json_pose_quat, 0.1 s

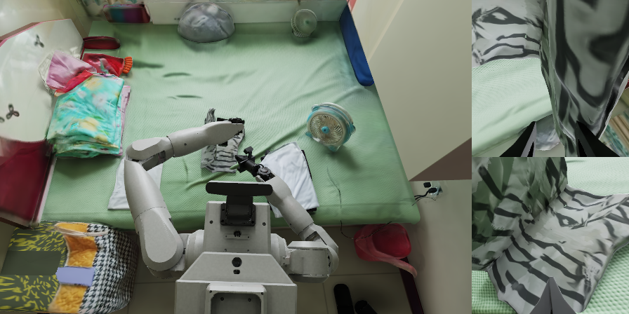R 582 19 105, 65 68 -35, 60 -73 -32, 0. L 697 119 235, 50 46 -74, -16 88 45, 33. Camera -122 6 1468, 46 1 -89, 5 -100 1
{"right": {"position": [0.582, 0.019, 0.105], "rotation": [0.313, -0.800, -0.186, -0.477], "gripper": 0.000}, "left": {"position": [0.697, 0.119, 0.235], "rotation": [0.269, -0.013, 0.931, 0.245], "gripper": 0.033}}

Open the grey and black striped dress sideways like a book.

{"right": {"position": [0.583, 0.019, 0.109], "rotation": [0.313, -0.798, -0.192, -0.478]}, "left": {"position": [0.695, 0.126, 0.239], "rotation": [0.272, -0.007, 0.932, 0.239], "gripper": 0.034}}
